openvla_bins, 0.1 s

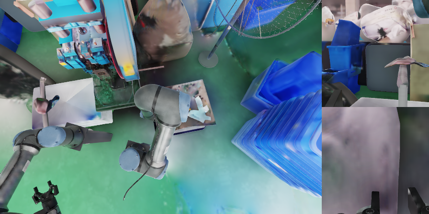R 73 45 1271, 0 20 98, -23 -95 20, 29. L -784 508 973, -40 -91 4, 91 -40 8, 87. Camera 1118, 0 -20 -98

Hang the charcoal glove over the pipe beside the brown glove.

128 128 127 128 128 128 1 128 128 128 128 128 128 255
